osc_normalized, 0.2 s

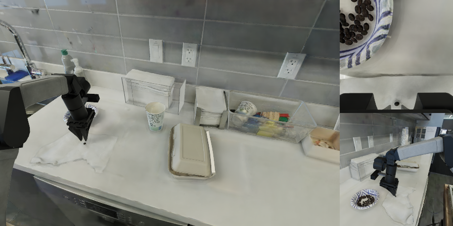R 421 114 31, 11 3 -99, 25 -97 0, 17. Camera 53 -374 564, 75 24 -62, 32 -95 2

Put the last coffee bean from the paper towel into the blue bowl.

[-0.010, 0.006, -0.005, -0.006, 0.010, 0.004, 0.54]
